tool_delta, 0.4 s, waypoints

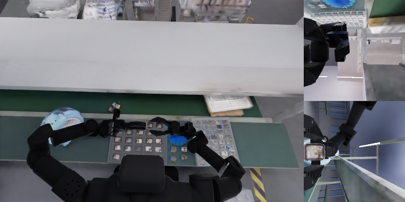R 8 942 265, -95 -30 2, 2 0 100, 55. L -32 951 266, 100 -7 -3, -7 -100 0, 45. Camera 1157, 1 91 41, 100 -1 0

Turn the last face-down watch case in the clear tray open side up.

R495499510500500500501 L501498503491500500493
